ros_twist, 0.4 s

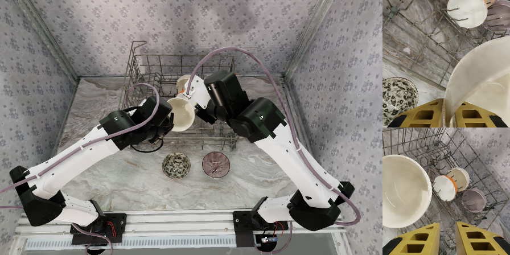R 289 -86 379, 72 35 -60, 66 -61 44, 14. L 272 34 261, 56 -28 -78, 43 -71 56, 6. Camera -119 -48 902, 51 0 -86, -2 -100 -1

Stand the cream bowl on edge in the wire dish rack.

right_twist: {linear: {x: 0.000, y: 0.000, z: 0.000}, angular: {x: 0.00, y: 0.00, z: 0.00}}
right_gripper: {position: 0.014}
left_twist: {linear: {x: -0.006, y: -0.020, z: -0.007}, angular: {x: 0.02, y: 0.00, z: -0.04}}
left_gripper: {position: 0.000}
